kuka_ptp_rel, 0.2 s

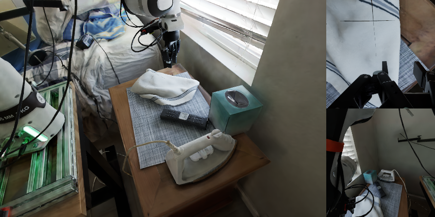R joints 11 38 5 -114 -10 146 77, 550 150 93, -9 -6 -99, 80 59 -11, 44. Camera 278 -496 545, 19 65 -73, 90 -41 -13

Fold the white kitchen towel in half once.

PTP_REL {A1 -0.06, A2 2.80, A3 -0.43, A4 1.39, A5 -0.28, A6 1.42, A7 -0.17}
GRIP(43.9)
